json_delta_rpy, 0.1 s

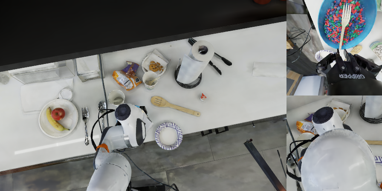R 506 -188 93, 3 -29 -96, 100 -6 5, 25. Camera 322 -159 1265, 27 -2 -96, -8 -100 0

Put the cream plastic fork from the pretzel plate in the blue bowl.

{"arm": {"position": {"x": -0.2, "y": -2.2, "z": 15.4}, "grip": 0.70}}
